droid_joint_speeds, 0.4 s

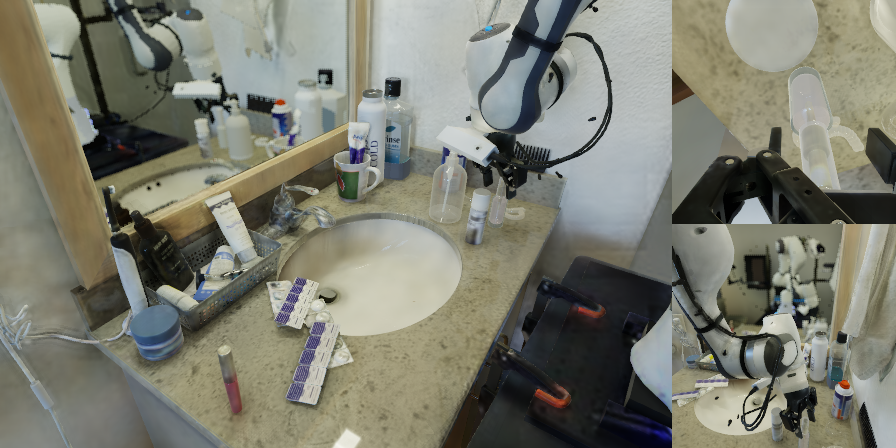R joints 1 17 -35 -142 -25 157 104, 375 -303 90, -13 -28 -95, 91 -42 0, 65. Camera 127 571 511, 54 -66 -52, -78 -63 -1

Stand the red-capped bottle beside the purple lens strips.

[0.02, -0.26, 0.03, 0.19, 0.03, -0.43, -0.09, 0.00]
